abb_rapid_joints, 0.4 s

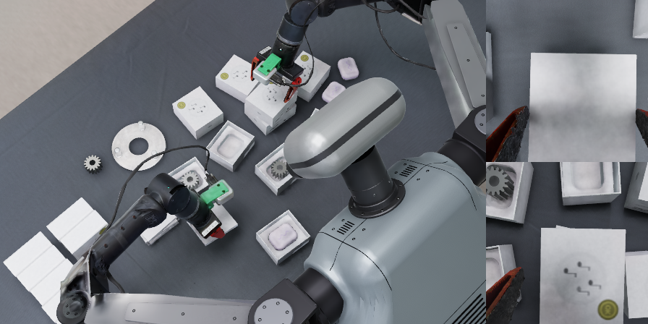R joints 33 139 -83 10 -67 -48, 466 -175 138, -7 42 -91, 99 16 0, 91. L joints -22 138 -57 10 71 13, 320 143 77, -14 -29 -95, -99 8 13, 76. Camera -81 399 1390, 32 -28 -90, -66 -75 0
T_ROB_R: MoveAbsJ [32.5,139.3,-83.3,10.0,-66.5,-47.7], vmax, fine, tool0;
T_ROB_R: g_MoveTo 91.1;
T_ROB_L: MoveAbsJ [-21.7,137.7,-56.6,10.4,71.2,13.2], vmax, fine, tool0;
T_ROB_L: g_MoveTo 76.1;

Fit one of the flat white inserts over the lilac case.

T_ROB_R: g_MoveTo 91.6;
T_ROB_L: MoveAbsJ [-16.6,145.9,-42.1,22.0,77.8,-8.0], vmax, fine, tool0;
T_ROB_L: g_MoveTo 34.7;
